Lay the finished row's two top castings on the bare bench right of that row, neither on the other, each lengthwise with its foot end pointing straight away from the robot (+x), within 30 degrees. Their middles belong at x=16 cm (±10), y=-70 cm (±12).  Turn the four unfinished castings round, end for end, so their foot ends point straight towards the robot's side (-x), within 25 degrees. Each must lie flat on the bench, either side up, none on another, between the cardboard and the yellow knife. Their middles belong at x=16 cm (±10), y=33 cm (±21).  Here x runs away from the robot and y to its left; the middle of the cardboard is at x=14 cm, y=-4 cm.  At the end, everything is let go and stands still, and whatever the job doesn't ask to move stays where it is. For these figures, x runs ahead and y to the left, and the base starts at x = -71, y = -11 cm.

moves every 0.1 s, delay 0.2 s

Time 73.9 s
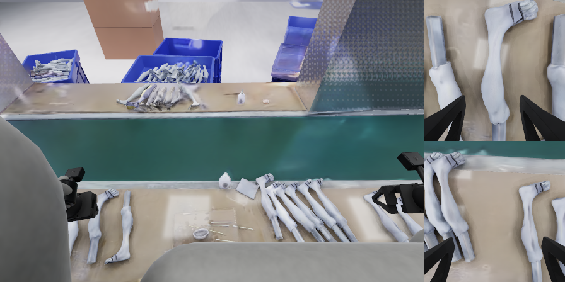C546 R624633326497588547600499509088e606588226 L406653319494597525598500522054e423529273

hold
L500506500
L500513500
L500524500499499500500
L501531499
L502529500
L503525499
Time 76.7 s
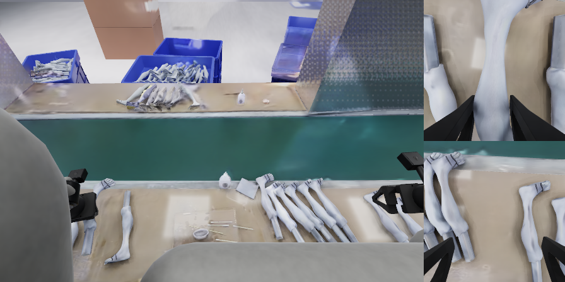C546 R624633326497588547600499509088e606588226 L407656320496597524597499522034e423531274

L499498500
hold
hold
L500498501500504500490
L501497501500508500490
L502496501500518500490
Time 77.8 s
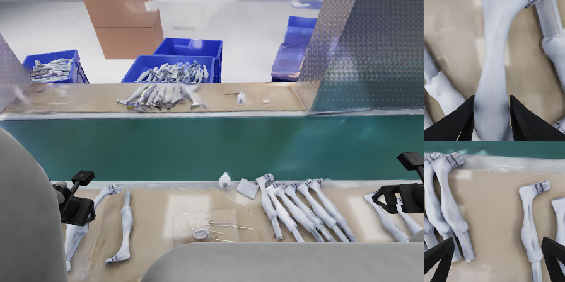C546 R624633326497588547600499509088e606588226 L407654318504598521598500481034e424529274

L505499502501538499490
L504503493498539499490
L504502498499539499490
L509501502499540499490
L511502501499540499490e501511506
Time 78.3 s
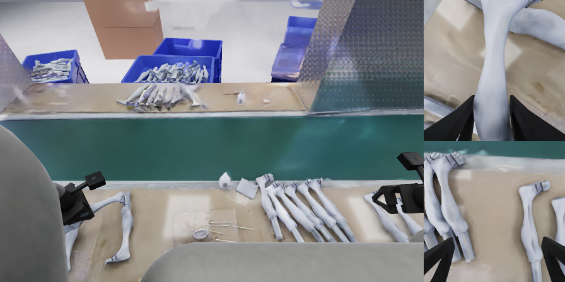C546 R624633326497588547600499509088e606588226 L407653320517597515562502422034e424530275

L508502498498541499490e501513506
L505502496498539499490
L501503493498539500490
L508503498499540499490
L512504501499540498490
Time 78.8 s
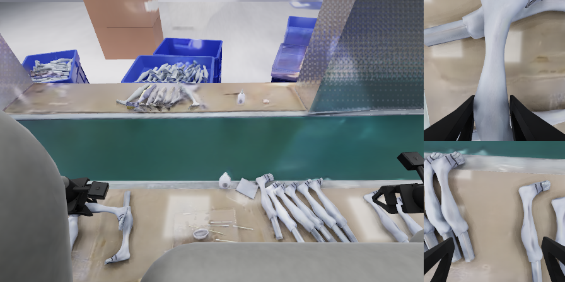C546 R624633326497588547600499509088e606588226 L409653322522598500496501400034e427535280

L511503502499540499490
L510503501499540499490
L511503500498540499490
L510503499498540499490
L510503500498536498490
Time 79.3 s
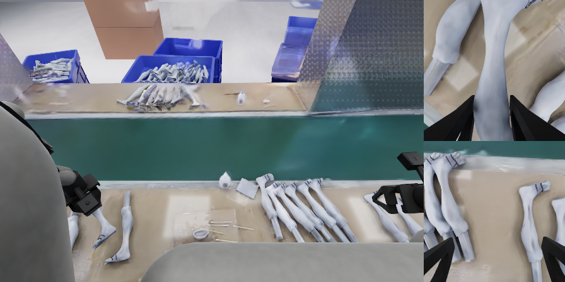C546 R624633326497588547600499509088e606588226 L411653322515598486431500428034e436544290

L508502501499533499490e505498505
L504510502500524500490e502504503
L502517500500515500490
L498525497499507501490
L503530494498503500490
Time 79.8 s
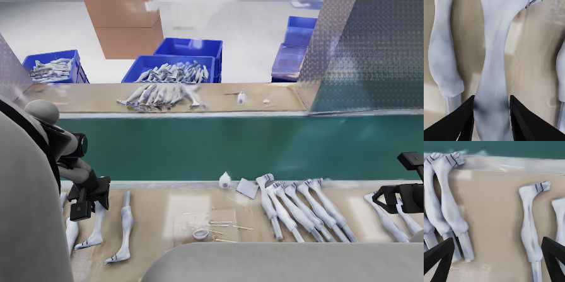C546 R624633326497588547600499509088e606588226 L414655324506598479403501475034e442548294

L507527495
L503522492
L499514490497499500490
L499509490497499500490
L499505491497500500522
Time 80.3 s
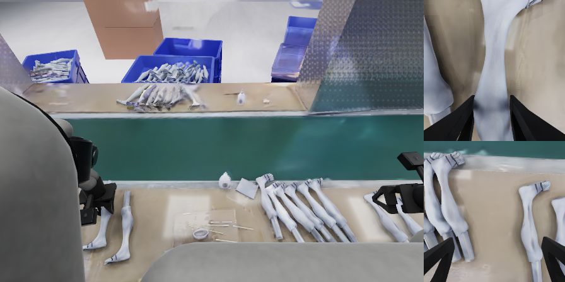C546 R624633326497588547600499509088e606588226 L414666325504598480402500480034e445558296

L499503493498500500522e487499493
L499501494498499500520e487498494
L496501492
L496501491
L497502492
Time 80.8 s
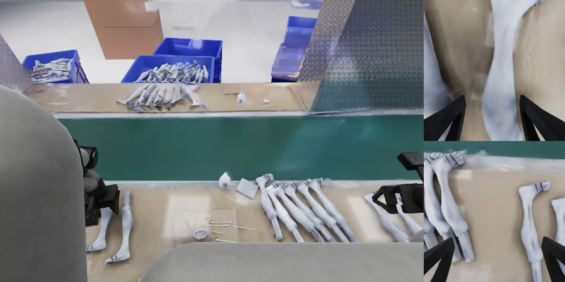C546 R624633326497588547600499509088e606588226 L415668325506598480402502479054e442559295

L500501497
hold
hold
hold
hold
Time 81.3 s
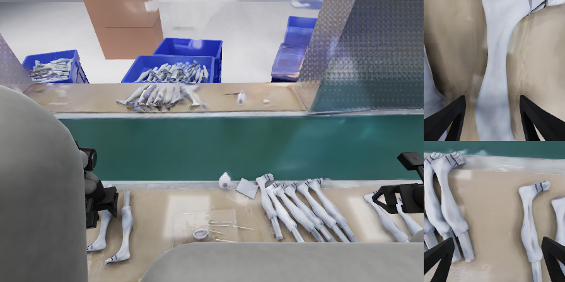C546 R624633326497588547600499509088e606588226 L414668323506597478402501479054e442560294

hold
hold
L500495500
L500490500
L500479502e477476488
L498467508e471466486
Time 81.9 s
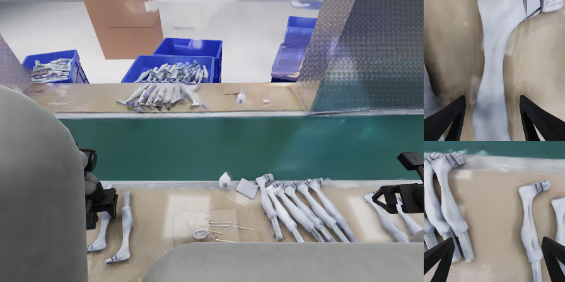C546 R624633326497588547600499509088e606588226 L414668321505597476402500479054e441558293

L494453505
L491447502501497501500
L489446502502490501536
L487449502503485501536
L484454496502479501523
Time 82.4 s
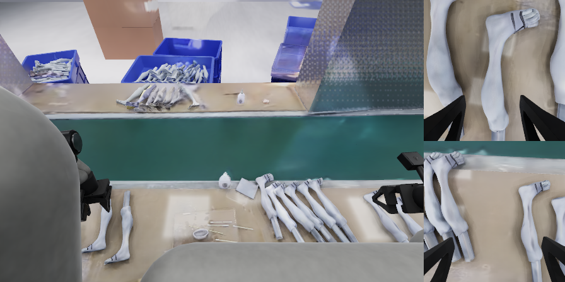C546 R624633326497588547600499509088e606588226 L414651321506597477403500476061e430543286

L481457495502476501505
L486467497502482500500
L491477500502489500500
L499489501501495500500
L502496502
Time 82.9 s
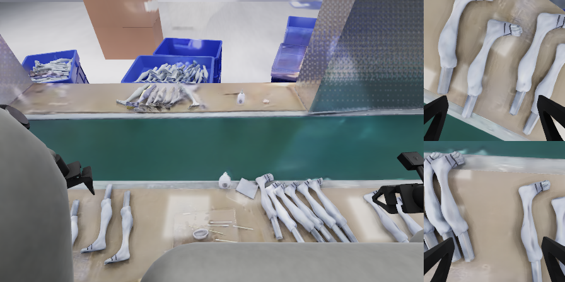C546 R624633326497588547600499509088e606588226 L406632319511598482416500446090e424529278

L502498504
L502498504
L502498503
L502498503
L501498503
L501498502
L501498501
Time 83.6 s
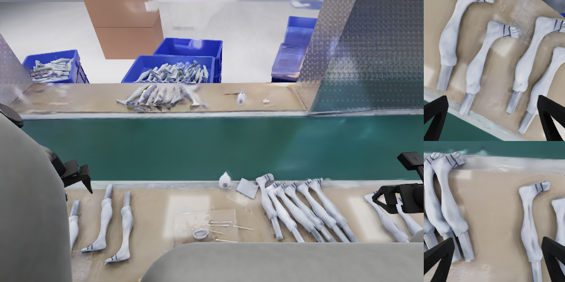C546 R624633326497588547600499509088e606588226 L406631319512598482417500444090e423527277

L501499501
hold
hold
hold
hold
hold
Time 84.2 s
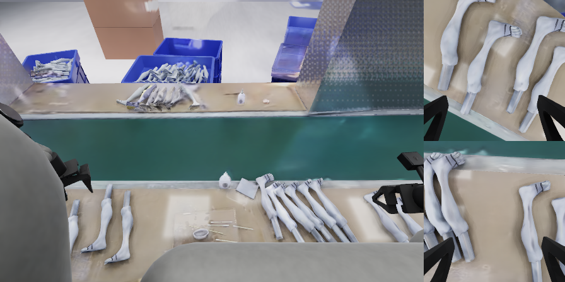C546 R624633326497588547600499509088e606588226 L406631319512598482417500444090e423527277

hold
hold
hold
hold
hold
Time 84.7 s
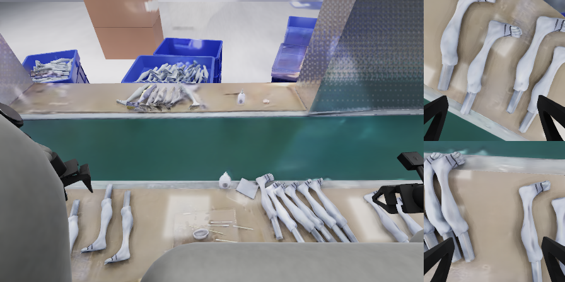C546 R624633326497588547600499509088e606588226 L406631319512598482417500444090e423527277

hold
hold
hold
hold
hold
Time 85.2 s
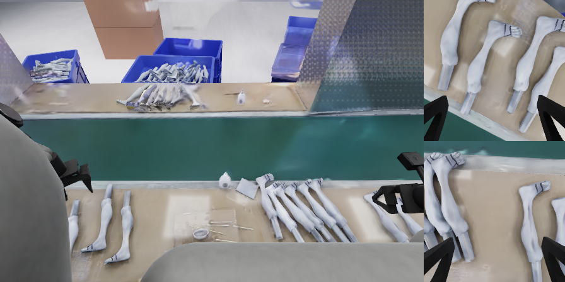C546 R624633326497588547600499509088e606588226 L406631319512598482417500444090e423527277

done
